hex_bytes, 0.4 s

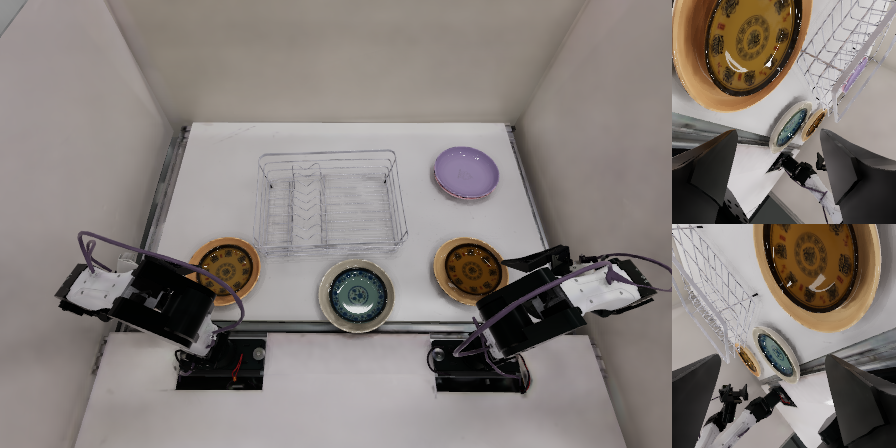R 401 791 310, -38 69 62, 30 72 -62, 87. L -342 813 313, 43 66 62, 26 -75 62, 71. Camera 940, 0 87 50, 100 0 0

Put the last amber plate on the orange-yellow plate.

8008008008008008000117F78507B98087FB7FD000
